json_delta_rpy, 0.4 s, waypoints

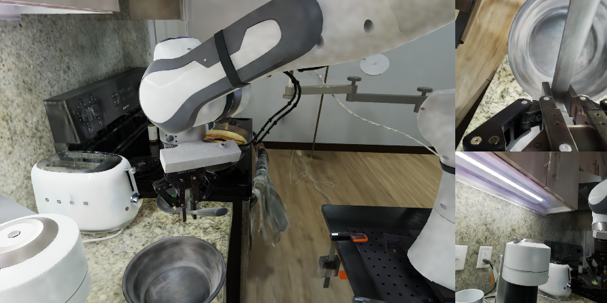R 569 3 124, -1 7 -100, 89 45 2, 19. Camera 462 489 491, 4 -91 -41, -100 -5 0

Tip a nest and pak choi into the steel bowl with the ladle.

{"arm": {"position": {"x": 2.2, "y": -71.4, "z": 28.9}, "rotation": {"roll": 1.0, "pitch": 1.1, "yaw": -3.8}, "grip": 0.00}}
